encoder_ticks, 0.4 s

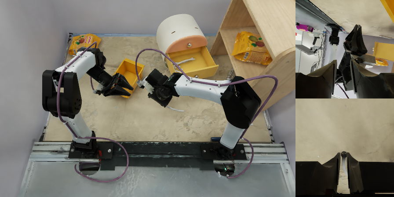R joints 53 102 69 -38 5 -6, 232 -30 58, 26 21 -94, 83 -54 11, 14. L joints -6 101 73 -81 46 -77, 233 130 166, -31 -69 -65, 95 -26 -18, 33. Camera -168 31 879, 46 1 -89, 1 -100 -1
2649,3204,2829,1621,2106,1978,14,1979,3193,2874,1122,2574,1173,33

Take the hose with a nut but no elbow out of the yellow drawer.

2655,3265,2811,1690,2127,2006,0,1979,3193,2874,1122,2574,1173,33
